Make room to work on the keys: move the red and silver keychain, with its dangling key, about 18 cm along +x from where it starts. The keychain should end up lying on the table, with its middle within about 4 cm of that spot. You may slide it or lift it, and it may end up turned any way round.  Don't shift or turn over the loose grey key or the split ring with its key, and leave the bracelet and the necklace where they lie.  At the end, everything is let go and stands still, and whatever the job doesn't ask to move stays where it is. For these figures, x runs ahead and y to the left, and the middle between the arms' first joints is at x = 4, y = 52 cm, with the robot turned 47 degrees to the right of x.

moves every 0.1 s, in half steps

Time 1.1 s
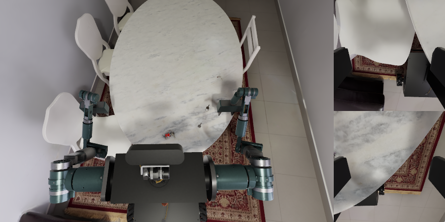C565 R593767369501600501600499500080e602752306 L380766368497600503600503501080e376751305

L515502496500504500500
L531504490498508499500
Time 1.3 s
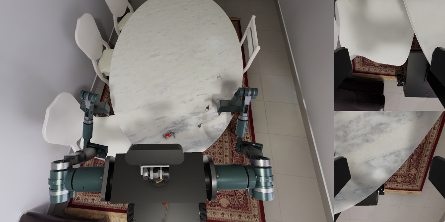C565 R593767369501600501600499500080e603751306 L381766368497600503600503500080e377751305

L563506482498520499500
L589508476498528499500
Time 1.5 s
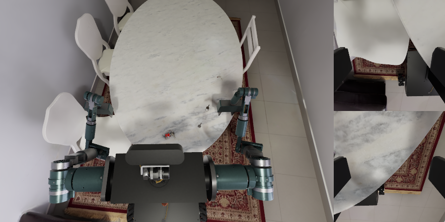C565 R593767369501600501600499500080e603751306 L390766366497600503600503491080e380753304

L608512469498536499500
L620512465497540501500
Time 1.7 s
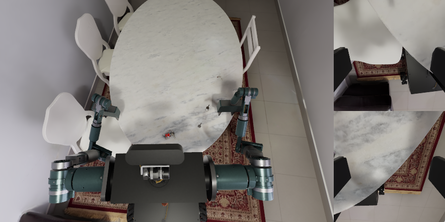C565 R593767369501600501600499500080e603751306 L402767363498600503597503477080e384754303

L623512465497546501500e552510492
L625512466498552499500e547506495
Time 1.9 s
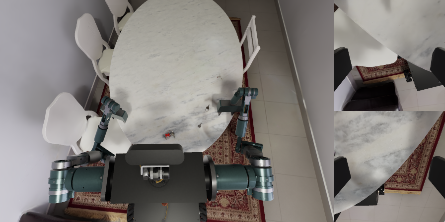C565 R593767369501600501600499500080e603751306 L415768360498600503592503460080e389755303

L626512464498556499500
L623510465497556501500
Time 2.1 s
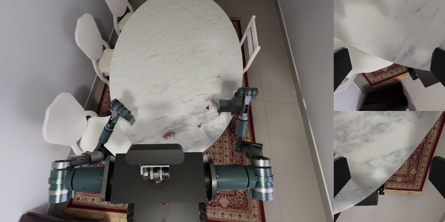C565 R593767369501600501600499500080e603751306 L428770356499600503581503442080e393755303

L622510467497556501500
L623510468498558499500
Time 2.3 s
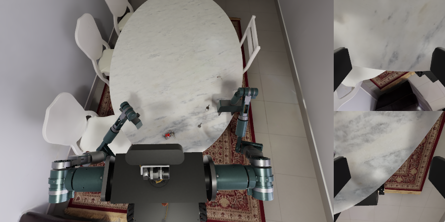C565 R593767369501600501600499500080e603751306 L442771352499600503567502426080e397754305

L622510467497556501500e533480530
L622510467497552501500e537476535
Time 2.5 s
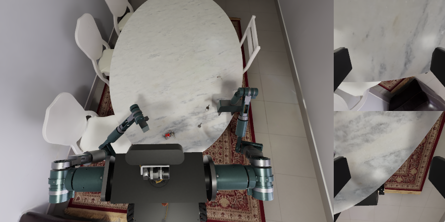C565 R593767369501600501600499500080e603751306 L455772349500600502550502414080e401751307

L619510470499548502500
L621508468498544499500
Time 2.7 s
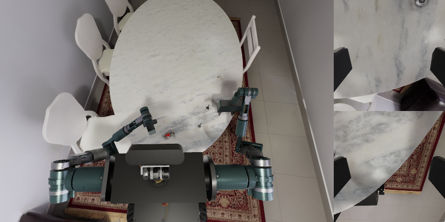C565 R593767369501600501600499500080e603751306 L465773346500600502538502408080e405749310

L610506470498536499500
L600506474499530502500
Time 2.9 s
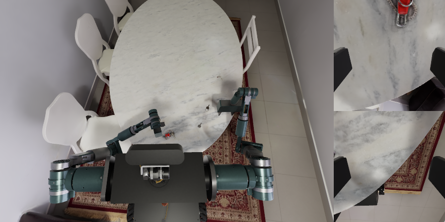C565 R593767369501600501600499500080e603751306 L479774342500600501522501403080e413746311

L571504481499522502500
L544502489500514500500
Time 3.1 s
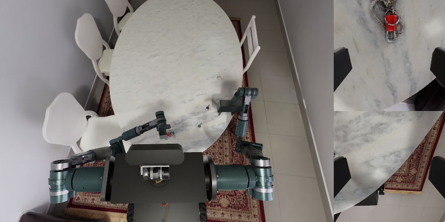C565 R593767369501600501600499500080e603751306 L486774340501600501516501401080e417744312

L519502496e506490509
L506500499e499494509
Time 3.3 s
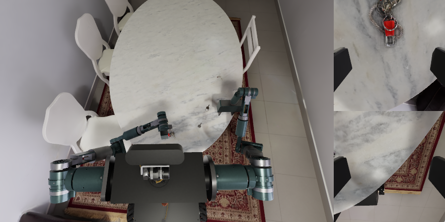C565 R593767369501600501600499500080e603751306 L488774340501600501513501401080e418743313

hold
hold
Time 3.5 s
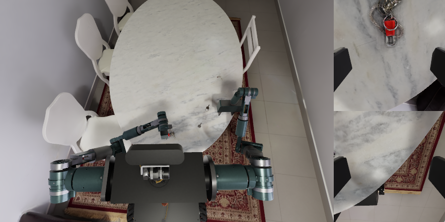C565 R593767369501600501600499500080e603751306 L488774340501600501513501401080e418743313

hold
L500512500500498500491
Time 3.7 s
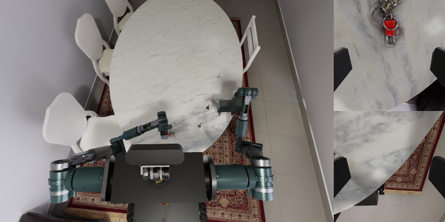C565 R593767369501600501600499500080e603751306 L488775340501600501513501401077e418743313

L501524498500496500491
L502546497497496501486
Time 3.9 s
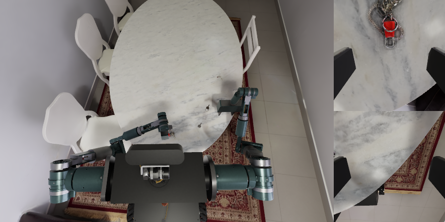C565 R593767369501600501600499500080e603751306 L489778340501600501515501401069e417744312

L504562498499496502489
L501568498499496502486
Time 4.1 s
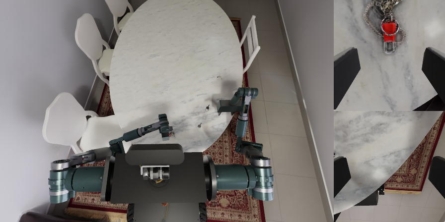C565 R593767369501600501600499500080e603751306 L489785340501600501516500401059e416746311

L499568497500496500489
L498550499500496500494
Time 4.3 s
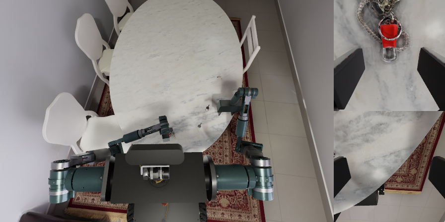C565 R593767369501600501600499500080e603751306 L489791340501600501518501402052e415748309

L497534498e505516475
L498516499e509512480
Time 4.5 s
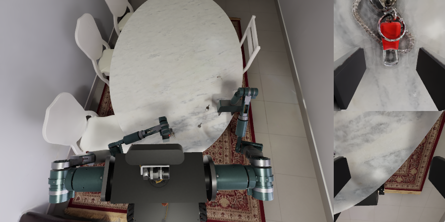C565 R593767369501600501600499500080e603751306 L489794340500600501518501402050e415749307

L502506494
hold
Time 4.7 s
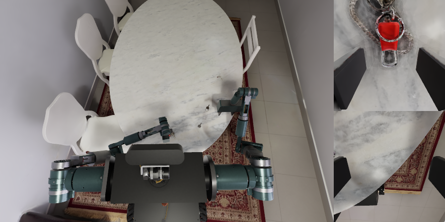C565 R593767369501600501600499500080e603751306 L489795340500600501518501402050e415749306

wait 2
L500510500500498500494
L502520501500498500494
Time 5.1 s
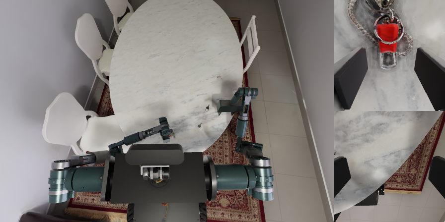C565 R593767369501600501600499500080e603751306 L490796340501600501519501402046e415749306

L500520500499498502493
L500516500500500500495
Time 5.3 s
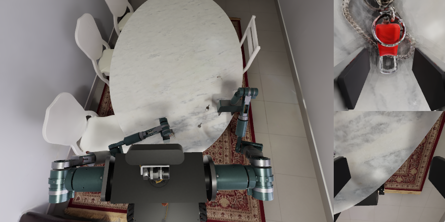C565 R593767369501600501600499500080e603751306 L489797340500600501519500402042e415750306

L501508498500500500488e507508483
L498502499500500500488e508506484
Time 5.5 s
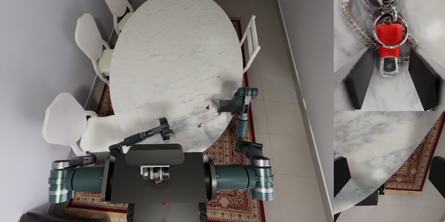C565 R593767369501600501600499500080e603751306 L490799340500600501519501402033e415750304

L502500497498500499488
L500502500500500500488
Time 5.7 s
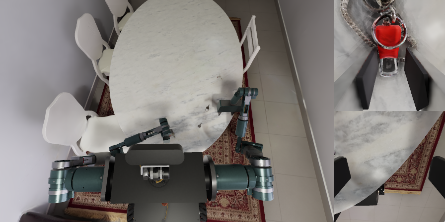C565 R593767369501600501600499500080e603751306 L490798340501600501519501402024e416751304

L500500500500500500488
L498500499500500500488
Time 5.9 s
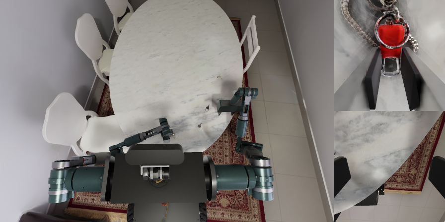C565 R593767369501600501600499500080e603751306 L490799340501600501519501402018e416751304

L500500500500500500490
L500500500500500500490
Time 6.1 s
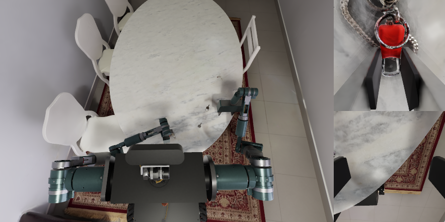C565 R593767369501600501600499500080e603751306 L490799340501600501519501402018e416751304

L500500500500500500494
L500500500500500500494
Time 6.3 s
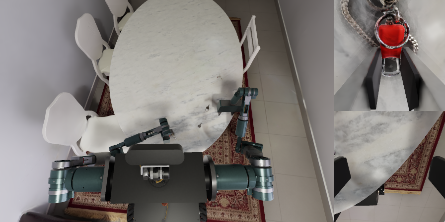C565 R593767369501600501600499500080e603751306 L490799340501600501519501402018e416751304

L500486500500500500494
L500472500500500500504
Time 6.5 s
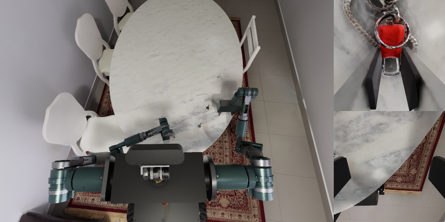C565 R593767369501600501600499500080e603751306 L489798340500600501519501402018e416751304

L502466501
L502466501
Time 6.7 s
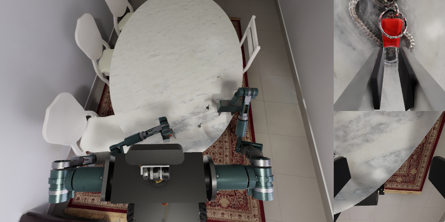C565 R593767369501600501600499500080e603751306 L489793340500600501519501402013e417750304

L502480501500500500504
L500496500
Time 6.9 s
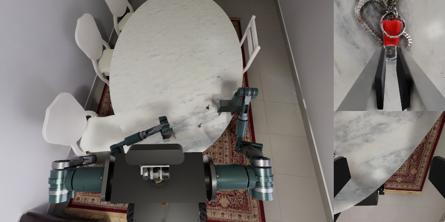C565 R593767369501600501600499500080e603751306 L490792340501600501519501402009e417749305

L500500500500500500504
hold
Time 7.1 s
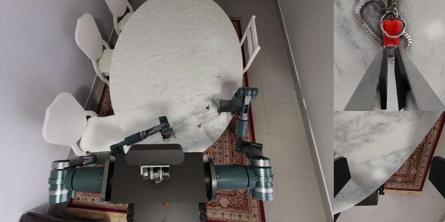C565 R593767369501600501600499500080e603751306 L490792340500600501519501402006e417749305

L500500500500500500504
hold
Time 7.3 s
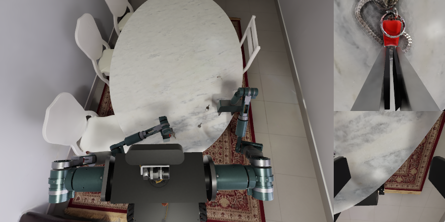C565 R593767369501600501600499500080e603751306 L490792340500600501519501402002e417749305

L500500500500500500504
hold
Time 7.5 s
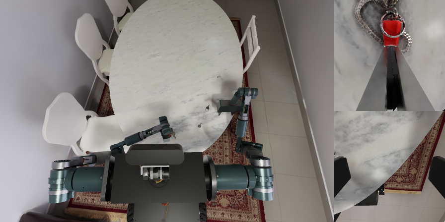C565 R593767369501600501600499500080e603751306 L490792340500600501519501402000e417749305

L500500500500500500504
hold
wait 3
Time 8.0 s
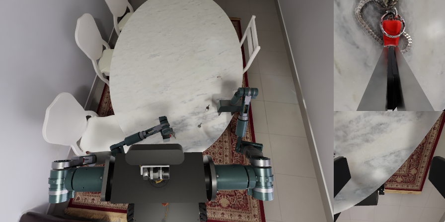C565 R593767369501600501600499500080e603751306 L490792340500600501519501402000e417749305

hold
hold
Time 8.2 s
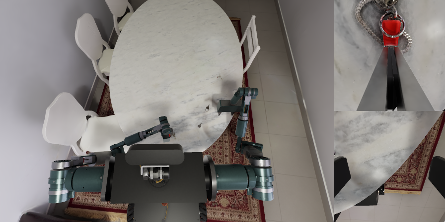C565 R593767369501600501600499500080e603751306 L490792340500600501519501402000e417749305

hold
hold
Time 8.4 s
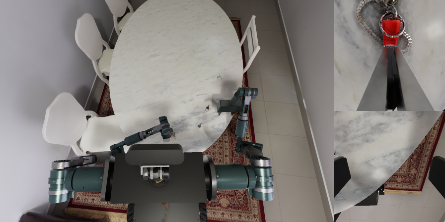C565 R593767369501600501600499500080e603751306 L490792340500600501519501402000e417749305

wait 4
L500506500500500500540
L502510501500500500540
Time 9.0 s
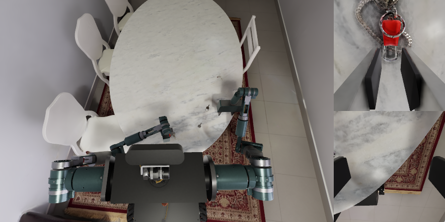C565 R593767369501600501600499500080e603751306 L490792340500600501519501402019e417749305

L502512501500502500531
L502514501500502500510
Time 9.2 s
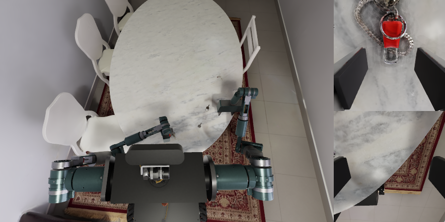C565 R593767369501600501600499500080e603751306 L490793340501600501519501402048e417749305

L503512499
L503512499
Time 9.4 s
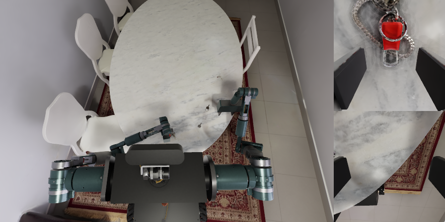C565 R593767369501600501600499500080e603751306 L490795340501600501519501402050e417750305

L502508501
hold
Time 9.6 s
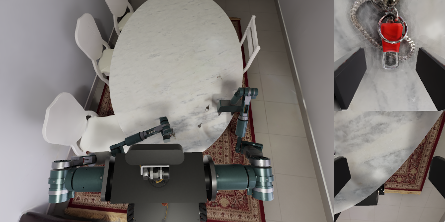C565 R593767369501600501600499500080e603751306 L490795340501600501519500402050e417750305

hold
hold
L500510500500502500494
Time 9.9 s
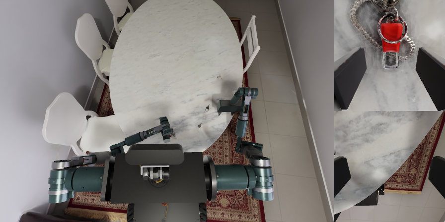C565 R593767369501600501600499500080e603751306 L490796340501600501518500402048e417750305

L502522501500502500494
L500520500499500502494
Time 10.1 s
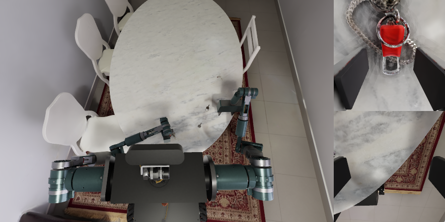C565 R593767369501600501600499500080e603751306 L491797340501600501518500402045e417750304

L500516500499500502495
L500508500500500500488
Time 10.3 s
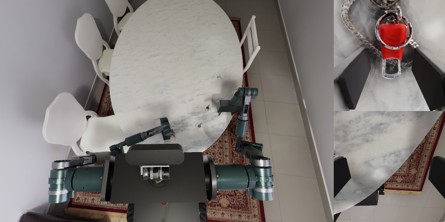C565 R593767369501600501600499500080e603751306 L490799340500600500518500402038e417750304

L498502499500500500488e502504489
L500500500500500500488e504504491
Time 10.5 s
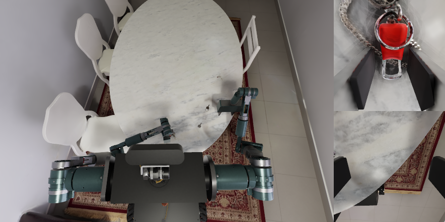C565 R593767369501600501600499500080e603751306 L490800340500600501518500402029e417750303

L501500498500500500488
L500500500500500500488
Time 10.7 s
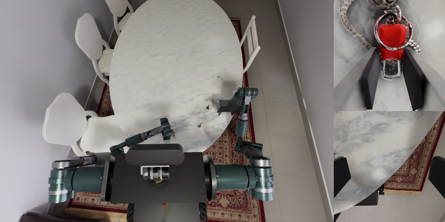C565 R593767369501600501600499500080e603751306 L490800340500600501518500402020e417750303

L500500500500500500488
L500500500500500500490
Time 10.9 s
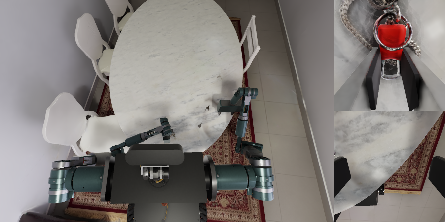C565 R593767369501600501600499500080e603751306 L490800340500600501518500402018e417750303

L500500500500500500491
L500500500500500500494
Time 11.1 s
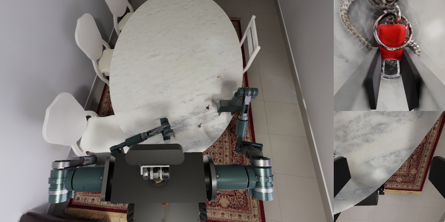C565 R593767369501600501600499500080e603751306 L490800340500600501518500402018e417750303

L500500500500500500504
L500486500
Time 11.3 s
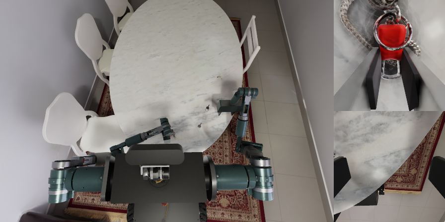C565 R593767369501600501600499500080e603751306 L490799340500600500518500402018e417750303

L500472500
L502466501
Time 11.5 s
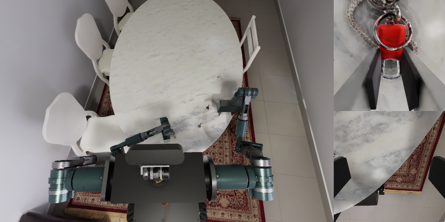C565 R593767369501600501600499500080e603751306 L490796340500600501518501402018e418750304

L502466501
L502480501
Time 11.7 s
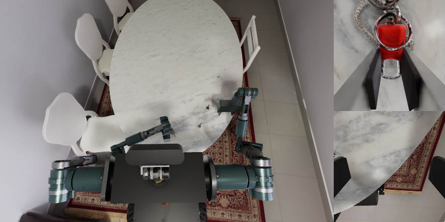C565 R593767369501600501600499500080e603751306 L490793340500600501518501402018e419749304

L502496501
hold
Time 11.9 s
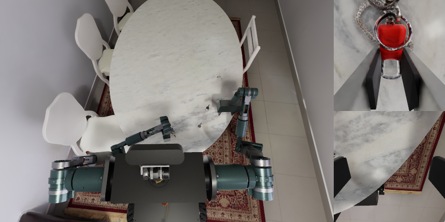C565 R593767369501600501600499500080e603751306 L490793340500600501518501402018e419749304

hold
L489498509
L477494520
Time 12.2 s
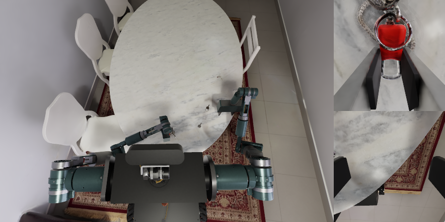C565 R593767369501600501600499500080e603751306 L489792342500600501518501402018e418749305

L453492541
L435492557
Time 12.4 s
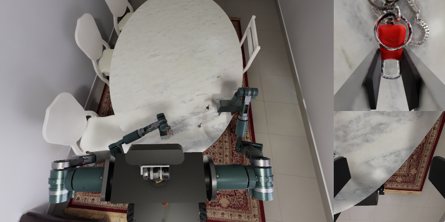C565 R593767369501600501600499500080e603751306 L486792344500600500517500401018e416749306

L421494570
L416494574
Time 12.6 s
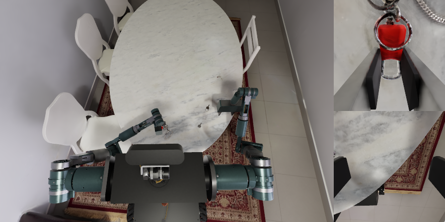C565 R593767369501600501600499500080e603751306 L475791354500600500517500402018e409749310

L412500576
L414504577
